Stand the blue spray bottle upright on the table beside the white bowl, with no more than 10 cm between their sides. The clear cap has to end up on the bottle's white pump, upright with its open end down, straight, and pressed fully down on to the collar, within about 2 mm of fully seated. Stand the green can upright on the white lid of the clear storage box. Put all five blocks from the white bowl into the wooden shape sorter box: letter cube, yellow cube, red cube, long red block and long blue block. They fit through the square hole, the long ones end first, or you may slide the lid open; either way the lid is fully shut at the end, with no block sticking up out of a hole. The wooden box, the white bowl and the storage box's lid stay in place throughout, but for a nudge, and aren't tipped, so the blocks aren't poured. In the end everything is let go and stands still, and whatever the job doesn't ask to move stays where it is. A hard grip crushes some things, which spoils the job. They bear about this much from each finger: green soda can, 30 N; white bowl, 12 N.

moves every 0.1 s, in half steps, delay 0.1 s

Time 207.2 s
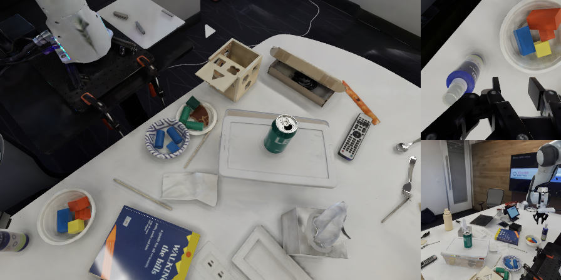C563 R390633267490599502599510500039e424491347

R545630526496452510500
R513644511496460510500
R492628508496472506500
R484608507496478504500
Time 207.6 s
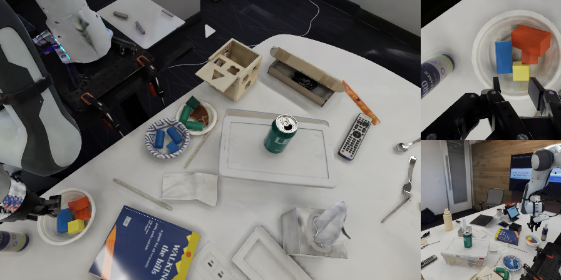C563 R401648272486599499597514522039e429496344

R484566497496486502500
R491532488494492500500
R495510482494496498500
R499500482494496498500
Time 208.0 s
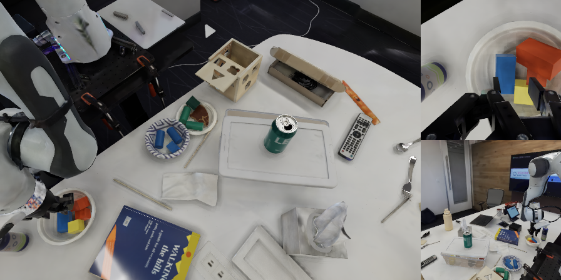C563 R399662276483599498594517530039e429504337

R497500484494498498500
R497500488
R496502490
R496502494
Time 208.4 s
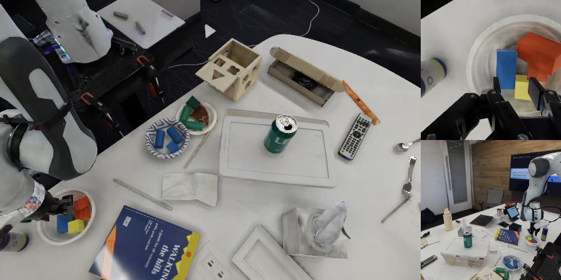C563 R399661274484599496594516530039e429505337

R498502498
hold
hold
hold
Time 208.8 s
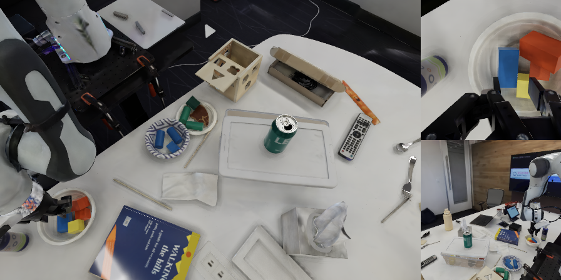C563 R399662273484599495594516530039e428505337

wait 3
R496518494
R493536488500500498500
R491548488
R487554489
R488548491
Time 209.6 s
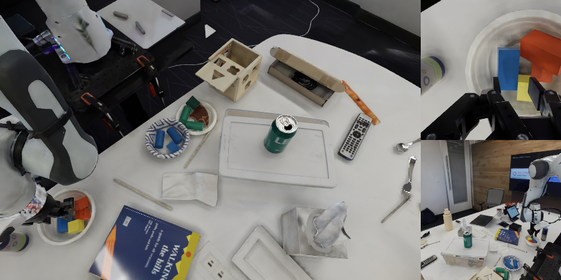C563 R398666273485599495594516530039e427508334

R492542494
R496536494
R496534494
R496532494
